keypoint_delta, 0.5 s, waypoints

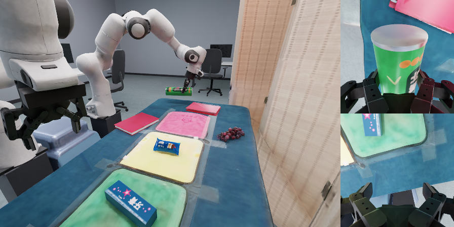R -276 201 321, -17 98 12, -59 0 -81, 85. L 102 318 1195, -38 93 5, -13 0 -99, 58. Camera 425, 0 40 92, 100 0 0

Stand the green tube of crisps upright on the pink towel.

R500500500500500500500500500 L457444432555497450599528423
